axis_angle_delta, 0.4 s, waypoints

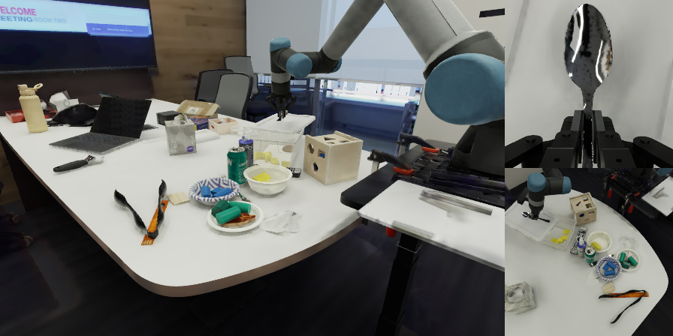R 728 -169 172, 16 -28 -95, -87 -49 0, 7. Camera -30 773 418, 65 -66 -38, -71 -70 0

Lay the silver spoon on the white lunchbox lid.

position: 1.8 -2.7 -2.2; rotation: -0.91 -0.31 0.27 0.9; gripper: 2.5
